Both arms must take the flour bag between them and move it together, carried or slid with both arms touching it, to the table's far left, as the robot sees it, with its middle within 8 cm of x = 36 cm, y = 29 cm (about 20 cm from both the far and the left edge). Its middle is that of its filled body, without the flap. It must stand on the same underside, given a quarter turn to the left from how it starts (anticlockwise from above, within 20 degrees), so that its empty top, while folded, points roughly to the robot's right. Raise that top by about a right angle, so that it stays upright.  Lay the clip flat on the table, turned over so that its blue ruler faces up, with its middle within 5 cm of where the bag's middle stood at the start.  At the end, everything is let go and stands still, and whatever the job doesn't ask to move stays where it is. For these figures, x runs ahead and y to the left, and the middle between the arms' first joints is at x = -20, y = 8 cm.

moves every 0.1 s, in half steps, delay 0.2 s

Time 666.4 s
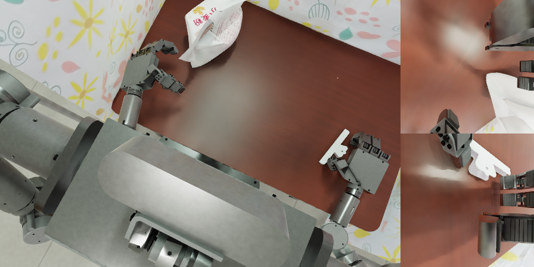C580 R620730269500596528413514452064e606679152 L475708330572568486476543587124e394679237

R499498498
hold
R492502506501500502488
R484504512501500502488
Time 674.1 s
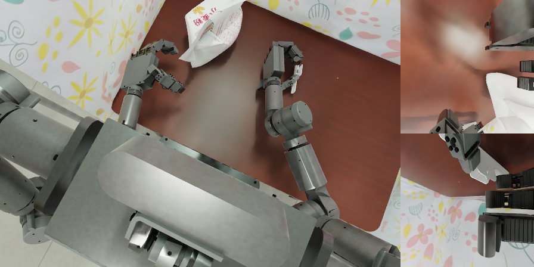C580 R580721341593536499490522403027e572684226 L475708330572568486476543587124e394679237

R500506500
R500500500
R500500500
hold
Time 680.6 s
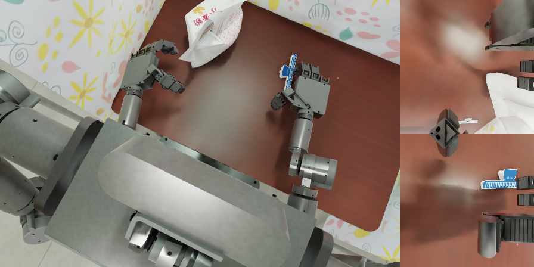C580 R572721318479597512424491436122e552688195 L475708330572568486476543587124e394679237

R504448494e533516495
R532434480500500500500
R549426472
R560424468
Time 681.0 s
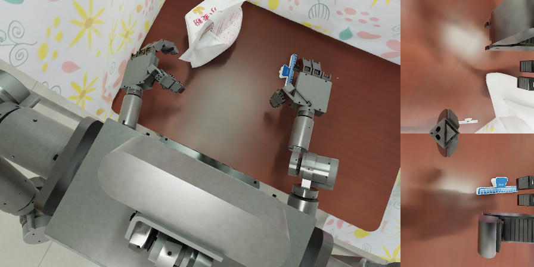C580 R573710317478597512423490437122e555689195 L475708330572568486476543587124e394679237

R556432473501500502500
R548442476
R529466486
R507492496
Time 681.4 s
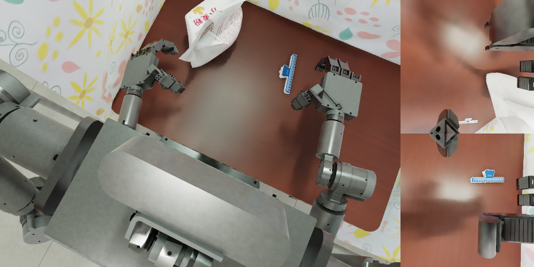C580 R584695311477596513423490437122e566692196 L475708330572568486476543587124e394679237

hold
hold
hold
hold
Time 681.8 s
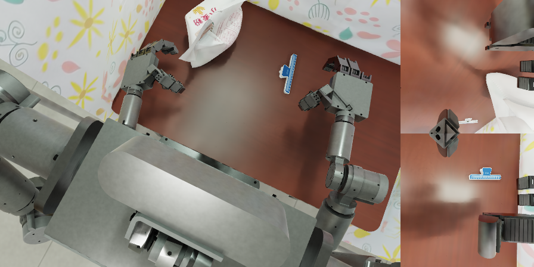C580 R586694310477596513423490437122e569693196 L475708330572568486476543587124e394679237

hold
hold
hold
hold
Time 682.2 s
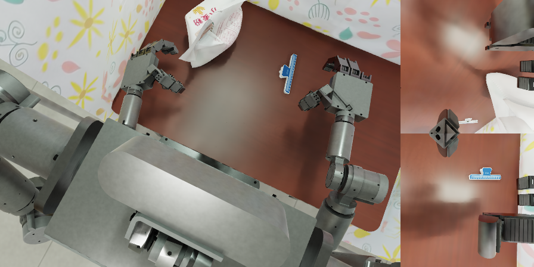C580 R586694310477596513423490437122e569693196 L475708330572568486476543587124e394679237

hold
hold
hold
hold
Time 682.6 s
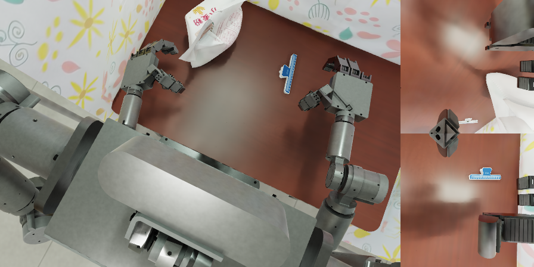C580 R586694310477596513423490437122e569693196 L475708330572568486476543587124e394679237

hold
hold
hold
hold
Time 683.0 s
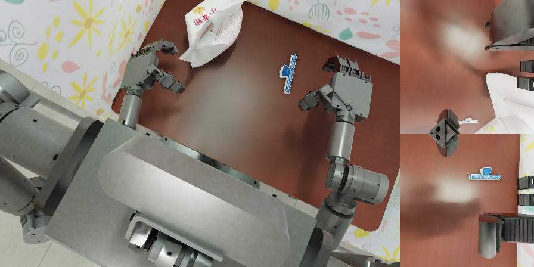C580 R586694310477596513423490437122e569693196 L475708330572568486476543587124e394679237

done
